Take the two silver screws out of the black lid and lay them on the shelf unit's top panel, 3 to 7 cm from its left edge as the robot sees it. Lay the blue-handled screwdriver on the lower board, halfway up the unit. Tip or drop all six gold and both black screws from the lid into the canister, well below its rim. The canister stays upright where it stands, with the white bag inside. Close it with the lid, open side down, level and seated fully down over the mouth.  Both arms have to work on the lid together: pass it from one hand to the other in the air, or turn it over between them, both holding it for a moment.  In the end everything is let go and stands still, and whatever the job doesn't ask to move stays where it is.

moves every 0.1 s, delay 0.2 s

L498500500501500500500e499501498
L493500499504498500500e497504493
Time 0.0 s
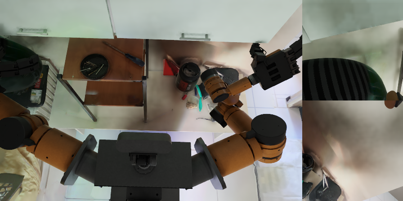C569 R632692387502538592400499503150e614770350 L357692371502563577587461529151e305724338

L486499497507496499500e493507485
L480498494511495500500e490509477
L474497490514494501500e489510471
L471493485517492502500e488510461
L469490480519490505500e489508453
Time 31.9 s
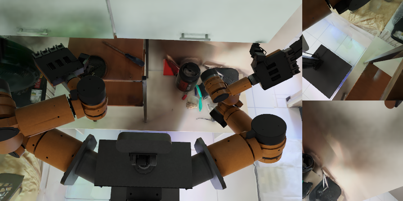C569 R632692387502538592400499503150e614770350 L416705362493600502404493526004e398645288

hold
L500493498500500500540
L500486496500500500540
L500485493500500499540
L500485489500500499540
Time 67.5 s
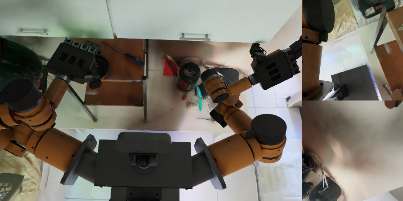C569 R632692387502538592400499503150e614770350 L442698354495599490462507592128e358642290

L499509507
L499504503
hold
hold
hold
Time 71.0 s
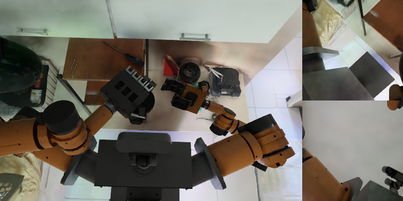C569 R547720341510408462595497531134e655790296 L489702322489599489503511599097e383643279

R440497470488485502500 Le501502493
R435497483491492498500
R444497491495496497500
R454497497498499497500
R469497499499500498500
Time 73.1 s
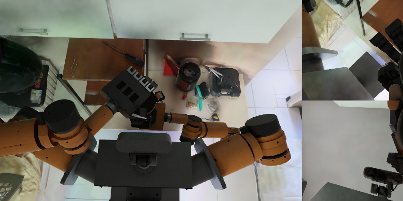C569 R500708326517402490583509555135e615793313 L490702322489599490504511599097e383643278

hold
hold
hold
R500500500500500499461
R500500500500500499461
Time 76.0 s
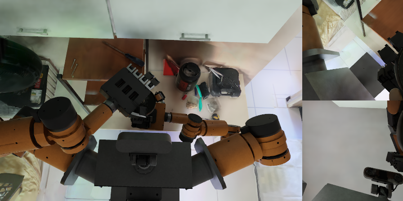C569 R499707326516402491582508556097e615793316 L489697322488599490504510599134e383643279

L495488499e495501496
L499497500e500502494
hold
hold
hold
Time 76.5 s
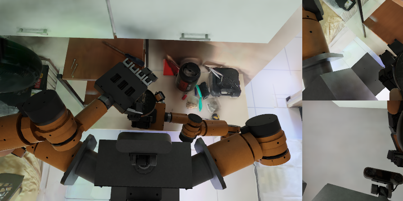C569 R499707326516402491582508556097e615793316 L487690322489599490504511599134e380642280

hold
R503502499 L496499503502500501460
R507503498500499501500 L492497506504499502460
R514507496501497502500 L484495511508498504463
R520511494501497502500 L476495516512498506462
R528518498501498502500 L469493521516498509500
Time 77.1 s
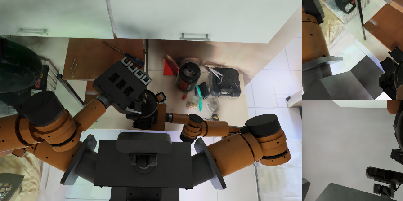C569 R501708325517402491582509557097e617793315 L485689323487599492504508600093e379643279

R534523501501498502500 L465492525520497511500
R538530510 L469492526521497511500e493511472
R541535519499502500500 L472491526522497512500
R540537526499504499500 L477491525522498512500
R539538531499505499500 L482492525522499512500
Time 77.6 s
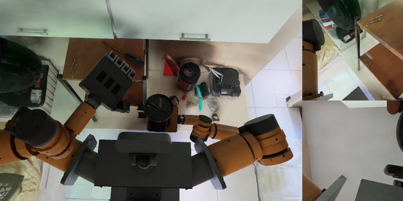C569 R520720325522403489579511560097e635795304 L468685338468591528501470596056e374647268

R536537535499507499500 L488493525521500513500
R533536539499508499500 L492493525521500514500
R530535542499509500500 L501496524520503515500
R527534545500509500500 L507497525519505516500
R524534547500510500500 L518502524508510514500e516498507
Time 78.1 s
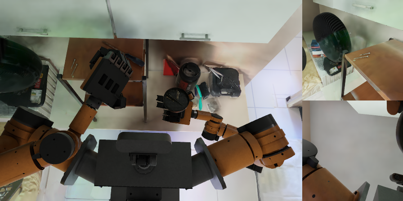C569 R539738340520403488585511552097e649793294 L462681351452565559510437577056e378655255

R522533547500511500500 L527508521497514513500e501474534
R520534547500510500500 L532514518490517511500
R519534547500510499500 L533515515486517510500
R519535548498511499500 L533517514484517510500e494473555
R518537547496510499500 L533517513484517508500e506483546
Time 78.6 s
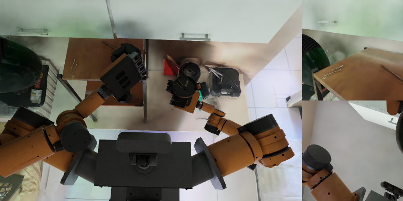C569 R555759368517403484594511533097e647794298 L476685363457548576547440565056e385652263

R514539543492508498500 L534518512484517507500
R512544541488507498500 L533516514487517509500e516489553
R512540537483505503500 L527515512489514508500e512490554
R510537535479504507500 L523514509490512506500
R508529528479504511500 L515509506494508504500
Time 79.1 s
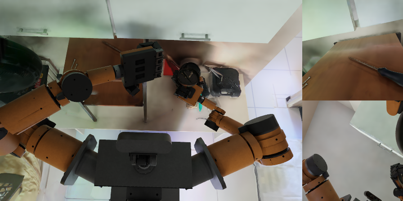C569 R565781392514401497598513515097e639795304 L495694368472562573576468557055e391644286

R507523523480503514500 L507506505497504502500
R505522518481502514500 L503503502
R503522516482501514500
R503521512485501513500
R501518509487502512500
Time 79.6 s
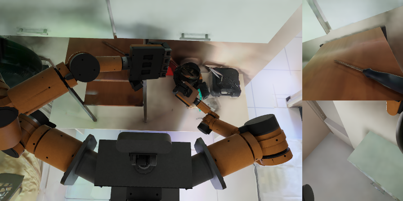C569 R570796406539414533591541500097e630797303 L501698371476567570583477550055e396643298

R500515507490501509500
R500511504493500507500
R500508502495500505500
R499506501496500503500
R500503501e503499503
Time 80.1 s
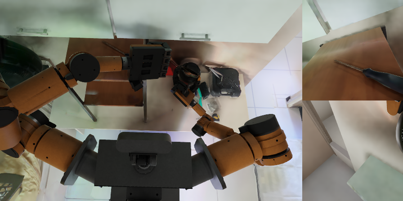C569 R571805410554431548582556489097e623797302 L501698371476567570583477550055e396643298

Re503499504
hold
hold
hold
hold
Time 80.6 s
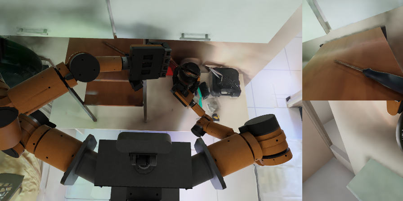C569 R571806411556433550581558487097e623797302 L501698371476567570583477550055e396643298

R501501501498500501500
R501501503497500502500
R503501505493501504500
R504501507489501506500
R506501509487500508500
R506500511485500510500e515500490
R506499511483500510500e515500489
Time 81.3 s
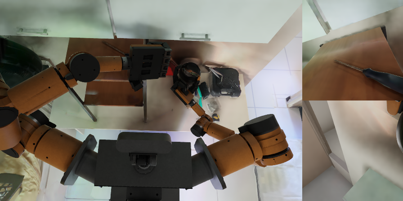C569 R572806413560443556576561480097e625798299 L501698371476567570583477550055e396643298

R506499510483499510500
R507498509486500508500
R504497507489501506500
R506499508487501508500
R507498510483500511500e496501491
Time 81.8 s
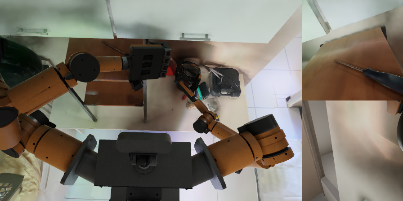C569 R575807419568477569564566459098e631798292 L501698371476567570583477550055e396643298

R507497510484500510500
R506497509486500509500
R506498509485501510500
R506498509483501510500
R505499509483501510500
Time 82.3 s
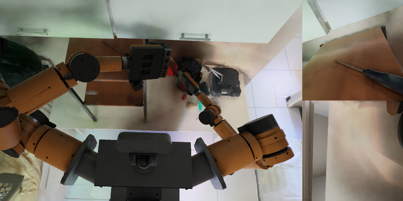C569 R578807423569508572553562442098e626799287 L501698371476567570583477550055e396643298

R505498508484501510500
R504498507487500508500
R504498507488500508500
R504500505485500508500e504500525
R503501505484500509500e509499530
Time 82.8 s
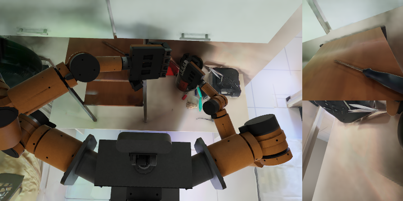C569 R581808427564546562540549422098e614799294 L501698371476567570583477550055e396643298

R503501505486500508500
R502501503487500508500
R501503501487498509500e522497526
R502505500486496512500e533495528
R505507500487494512500
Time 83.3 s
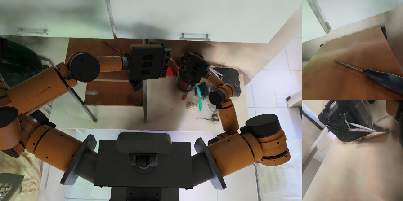C569 R581809428551574544533531411098e617798307 L501698371476567570583477550055e396643298

R505507500488494512500
R505508499489493512500
R504507499490493513500e523492517
R505507500492495511500
R504506499493495509500
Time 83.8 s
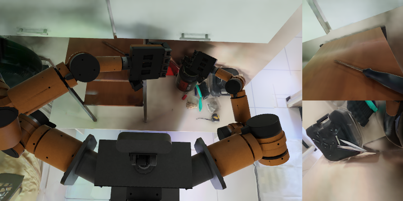C569 R581814427525592529538519410098e632794319 L501698371476567570583477550055e396643298

R502504499495496506500
R502502501497498504500
hold
hold
hold
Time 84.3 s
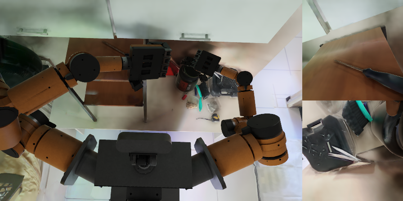C569 R582816426510597522543516411098e637792324 L501698371476567570583477550055e396643298

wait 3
R500501500
R500503500
R499507500499500499500
R499510500
R498510501499500499500
R498510501498500499500
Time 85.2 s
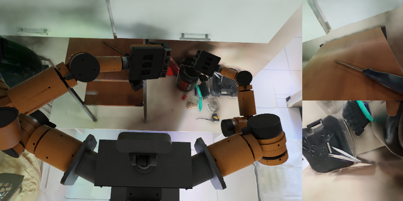C569 R582818427510597521543514411098e637792324 L501698371476567570583477550055e396643298

R499507501
R499504502
R499502501
hold
hold
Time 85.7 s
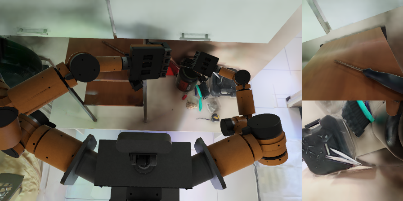C569 R582822427511598519543512411098e636792325 L501698371476567570583477550055e396643298

hold
R500501500499500500528
R500500500499500500528
R500500500500500500507
hold
hold
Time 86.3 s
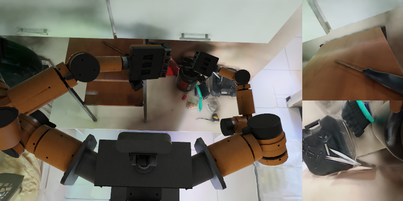C569 R582822427511598518543512410124e636791325 L501698371476567570583477550055e396643298

hold
R499500502
R498501503
R498501504
R497501504
R497501504
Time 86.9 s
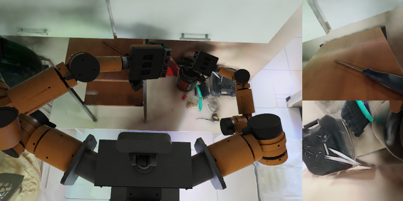C569 R581823428511598518543512411123e636791326 L501698371476567570583477550055e396643298

R498501504
R500500500
R502500497
R502497497
R501493498
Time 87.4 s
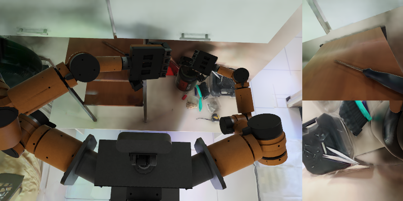C569 R581823429511598518543512411123e635791328 L501698371476567570583477550055e396643298

R502487498
R504483496
R511477492
R517470488
R518472489
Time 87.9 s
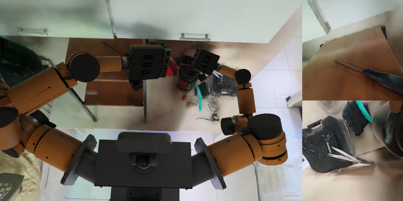C569 R582816427511598518543512410123e637791326 L501698371476567570583477550055e396643298

R517476490e508500497
R512484493e503501498
R507490497
R504496498
hold
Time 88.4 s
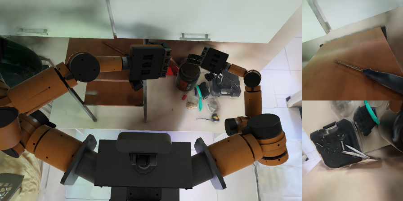C569 R590804421511598518543512411123e642790325 L501698371476567570583477550055e396643298

hold
hold
L496501502
L493502504
L486504508499501500500
L479506511499502500500
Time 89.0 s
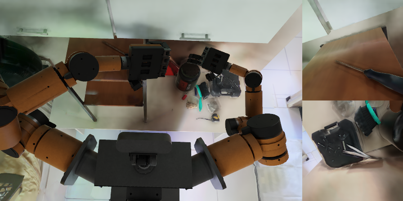C569 R590803421511598518543512411123e643790324 L500698371476567571583477550055e394643299

L482508510
L488509507
L493508504
L497507502
L499504500
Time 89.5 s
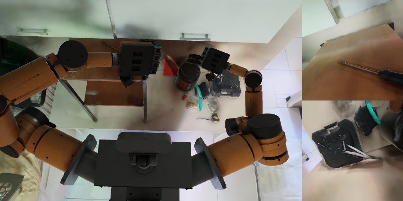C569 R590803421511598518543512411123e643790324 L492702376477567571584477549055e387641306

hold
hold
hold
L500500500500500500460
L500500500500500500460
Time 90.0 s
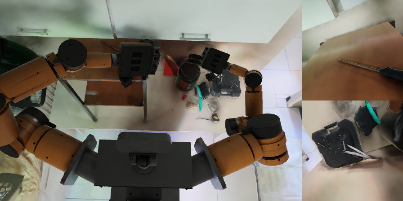C569 R590803421511598518543512411123e643790324 L491703377477567571584477549055e386641307

L500500500500500500493
hold
hold
hold
hold
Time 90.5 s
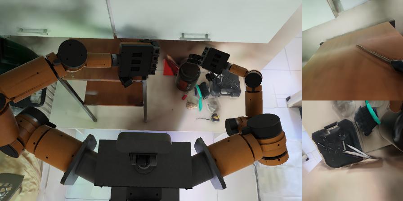C569 R590803421511598518543512411123e643790324 L492703377477567570584477549012e386641307

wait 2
L500498499
L500495497
L499490493
L499486489
L496485480498501501500
L493486472496502501500
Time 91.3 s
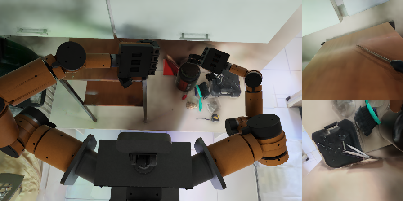C569 R590803421511598518543512411123e643790324 L491700374477568570584478549012e386641303

L491486465496501501500
L488488460494500501500
L487489459494500501500
L487490460494498501500
L488493465495497502500
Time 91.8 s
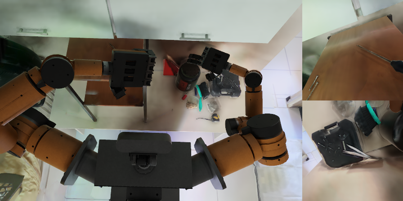C569 R590803421511598518543512411123e643790324 L486694355476574562585485550012e382642288

L489496470497497502500
L487498467498495503500
L485501462498493504500
L485506466499491504500
L485511471500489504500
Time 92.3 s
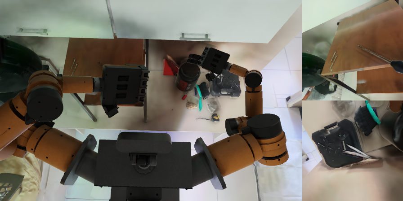C569 R590803421511598518543512411123e643790324 L478692335468579552581495558012e379648269

L485524481498489504500
L486535490496488503500
L488542503496491504500
L489546514497496505500e503494507
L491542515499499506500e501489513
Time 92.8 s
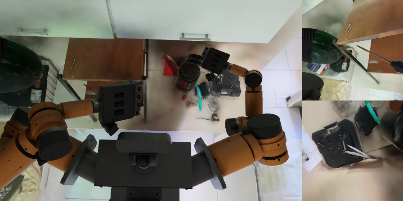C569 R590803421511598518543512411123e643790324 L469705325452578540568504574012e382659251

L494536515503502507500
L493537516506504509500
L492539517507506510500
L490538518506505509500e508489518
L489538517506504509500
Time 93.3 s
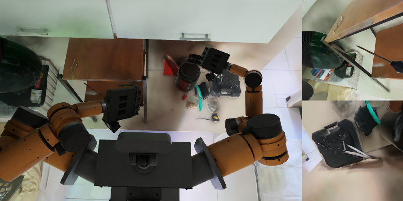C569 R590803421511598518543512411123e643790324 L465727334443568546569508572012e386656256

L487536519505502507500
L484535521504499504500
L485530519502496502500
L486526515499494502500
L487527519500492501500
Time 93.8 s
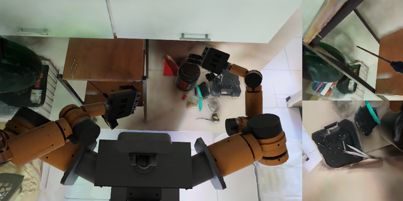C569 R590803421511598518543512411123e643790324 L459746346437555555570508571012e393651268

L487530523499490500500
L492530522496488499500
L497528521495487498500
L503524521496486495500
L507523519496485493500
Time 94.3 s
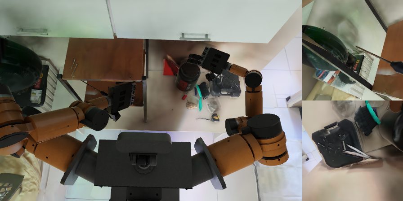C569 R590803421511598518543512411123e643790324 L454761358429557541555510583012e404648287

L513525518497485491500
L519526519499485489500e517513563
L517523513499490492500e512514555
L513520506499494494500
L507516504500497497500
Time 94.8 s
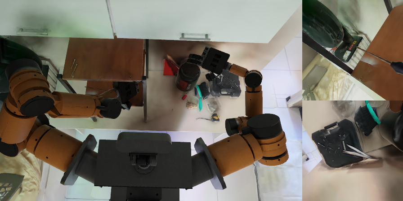C569 R590803421511598518543512411123e643790324 L461773369431570518531507595012e416653311

L502514502e504511526
L501511502e499509529
L500510499
L500505500
Le499501506
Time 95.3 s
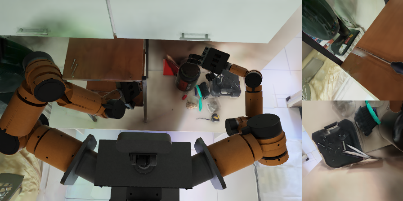C569 R590803421511598518543512411123e643790324 L464781371434573515528506596012e420659324

Le498501505
hold
hold
hold
L500499500500500500535
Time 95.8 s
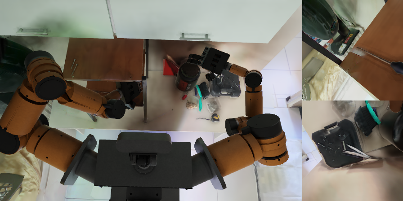C569 R590803421511598518543512411123e643790324 L464781371434573514528506596012e420660326

L500498500500500500535
L500494500500500500510e491498510
L500490500e487496512
L498490498
L496490498
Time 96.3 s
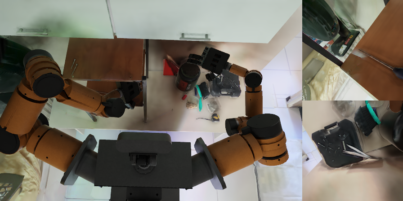C569 R590803421511598518543512411123e643790324 L464780371433573515528506596047e419659328

L493483494
L489477489e478483493
L488480481e480484488
L488485474
L488487473
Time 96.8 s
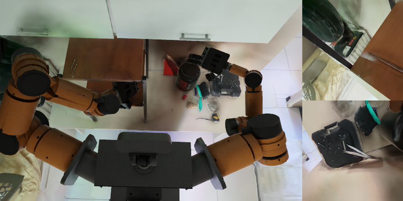C569 R590803421511598518543512411123e643790324 L460771367433573515528506596046e410653326

L489489474
L493492482
L496495489
L498498494
Le500499494
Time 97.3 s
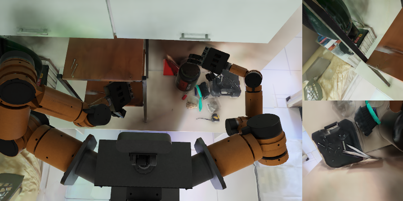C569 R590803421511598518543512411123e643790324 L454765354433573515528506596046e404647317

hold
hold
hold
hold
hold
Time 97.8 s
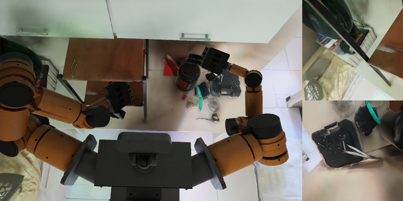C569 R590803421511598518543512411123e643790324 L453765353433573515528506596046e404647315

hold
hold
hold
hold
hold
